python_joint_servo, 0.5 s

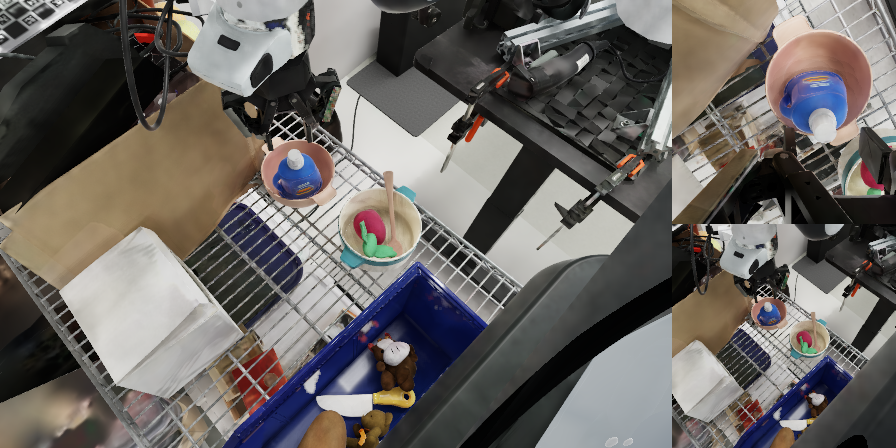R joints -29 50 21 -78 -20 123 -67, 706 -186 161, -2 -3 -100, -89 45 1, 50. Camera 893 129 611, -30 -34 -89, -76 65 0
arm.servo_j([-0.512, 0.868, 0.359, -1.368, -0.354, 2.153, -1.171])
arm.gripper.move(0.050)

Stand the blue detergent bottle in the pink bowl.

arm.servo_j([-0.603, 0.626, 0.403, -1.629, -0.298, 2.158, -1.192])
